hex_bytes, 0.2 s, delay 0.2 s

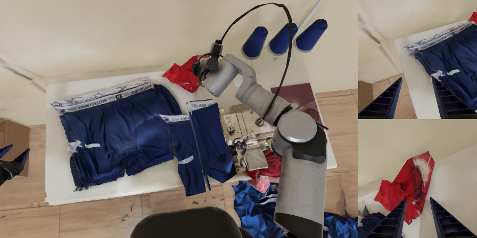R 102 874 444, -10 84 54, 96 23 -18, 46. L -524 756 107, 16 62 77, 98 0 -21, 58. Camera 978, 0 96 26, 100 0 0

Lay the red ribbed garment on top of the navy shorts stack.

7F18028358007FB80B906800800800800800800712
